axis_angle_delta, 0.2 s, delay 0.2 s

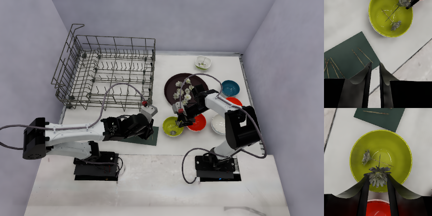R 188 -118 77, -27 74 -62, 95 31 -6, 30. L 125 24 122, 48 -56 -67, -58 -78 24, 13. Camera -199 -21 976, 47 0 -88, 4 -100 2

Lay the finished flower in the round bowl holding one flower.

right position: 0.3 1.1 -0.5; rotation: 0.89 -0.42 0.18 4.1; gripper: 2.4
left position: -0.3 0.6 -1.4; rotation: 0.56 0.56 0.61 6.1; gripper: 1.3
